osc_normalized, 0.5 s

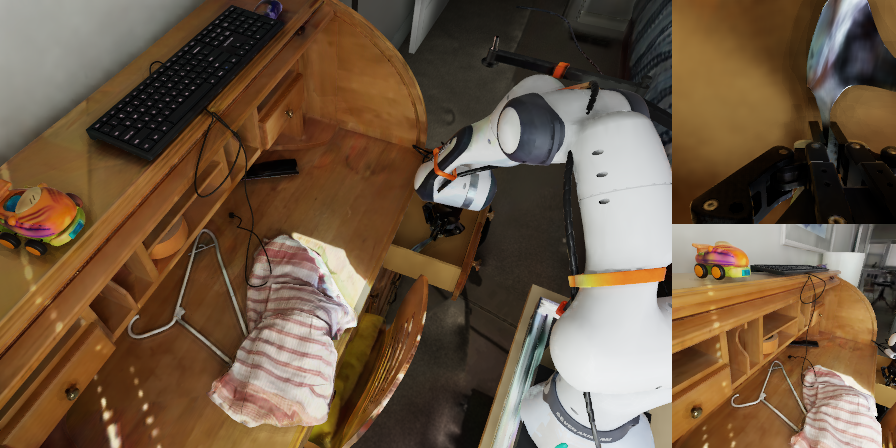R 372 -442 -134, 10 13 -99, -97 25 -7, 10. Camera 236 414 963, 29 -54 -79, -88 -47 0

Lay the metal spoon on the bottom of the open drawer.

[-0.001, 0.000, 0.001, 0.000, 0.000, 0.000, 0.93]
